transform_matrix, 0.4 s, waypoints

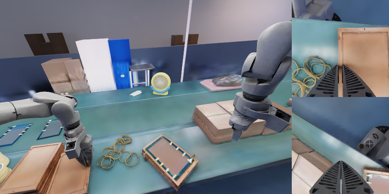R 237 -341 205, 14 -18 -97, -64 73 -22, 0. L 235 349 48, -10 -3 -99, -28 96 0, 10. Base. Camera -115 26 632, 87 3 -50, 1 -100 -4
right matrix: -0.755 -0.641 0.139 0.237 -0.655 0.734 -0.177 -0.341 0.011 -0.224 -0.974 0.205; gripper: 0.000
left matrix: -0.955 -0.278 -0.102 0.235 -0.276 0.960 -0.033 0.349 0.107 -0.003 -0.994 0.048; gripper: 0.010
base: 0.000 0.000 0.000

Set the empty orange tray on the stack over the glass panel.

right matrix: -0.756 -0.640 0.138 0.238 -0.655 0.735 -0.175 -0.341 0.011 -0.223 -0.975 0.205
left matrix: -0.955 -0.279 -0.101 0.237 -0.277 0.960 -0.032 0.345 0.106 -0.003 -0.994 0.059; gripper: 0.000
